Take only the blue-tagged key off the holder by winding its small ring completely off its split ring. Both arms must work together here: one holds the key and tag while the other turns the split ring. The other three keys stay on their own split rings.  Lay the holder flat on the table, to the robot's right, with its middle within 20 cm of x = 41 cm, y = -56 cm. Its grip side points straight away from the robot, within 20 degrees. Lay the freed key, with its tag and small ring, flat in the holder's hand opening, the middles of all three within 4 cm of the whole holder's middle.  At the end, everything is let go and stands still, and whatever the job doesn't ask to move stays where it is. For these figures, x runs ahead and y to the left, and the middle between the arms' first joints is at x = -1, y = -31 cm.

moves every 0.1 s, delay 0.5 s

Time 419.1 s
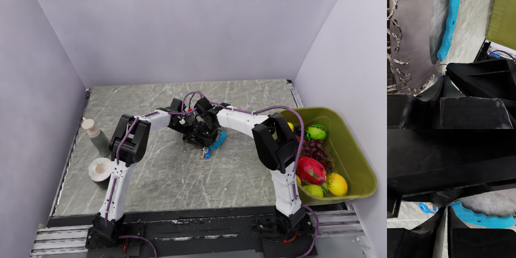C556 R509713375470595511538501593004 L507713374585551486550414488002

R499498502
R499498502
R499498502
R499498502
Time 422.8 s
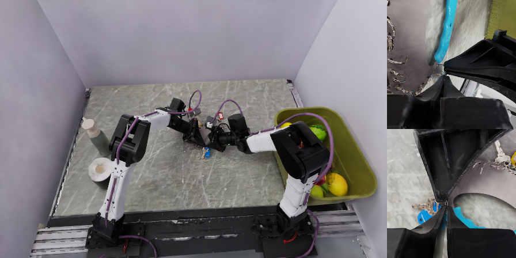C556 R509711375420552530536501593003 L507712375586550486548413487002

R502500501 L497504501501499503499
R502500501 L497504501501499503499
R502501501 L497504501501499503499
R502501501 L497505501501499503499
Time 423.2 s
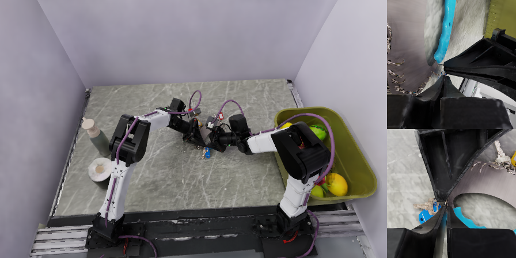C556 R509711375420551530536501593003 L507712374586549485547413487002

R502502501 L497505501
R502502501 L497506501
R502502501 L497506501
R502502501 L497506501
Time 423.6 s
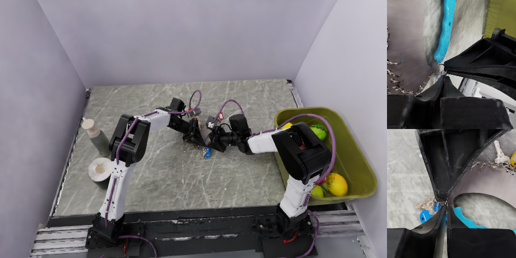C556 R509710375419551531536501593003 L507711374586549485547413487002

R502502501499501499506 L497506501
R502502501 L497506501
R502502501 L497506501
R502502501 L497506501
R502502501 L497506501
R502502501 L497506501
R502502501 L497506501
R502502501 L497506501
R502502501 L497506501
R502502501 L497506501
R502502501 L497506501
R502502501 L497506501
R502502501 L497506501
R502502501499501499508 L497506501
R502502501 L497506501
R502502501 L497506501
R502502501 L497506501
R502502501 L497506501
R502502501 L497506501
R502502501 L497506501
R502502501 L497506501
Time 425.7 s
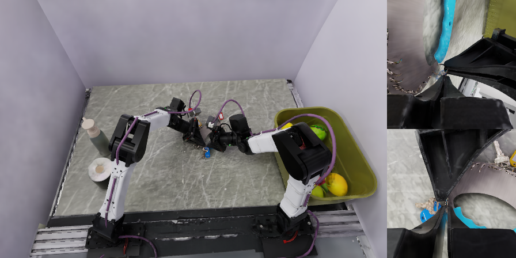C556 R510710375420551530536501593004 L507711374586550485548413487002

R502502501 L497506501
R502502501 L497506501
R502502501 L497506501
R502502501 L497506501
R502502501 L497506501
R502502501 L497505501501497507499
R502502501 L497504501502495511499
R501501502 L498503501502493514499
R501502502 L499502501502491516499
R502502502 L500502501502490517499
R502503502 L500502501502490517499
R501503502 L500502501501492513499
R501503501 L500503501500494509499
R501503501 L500503501499496505499
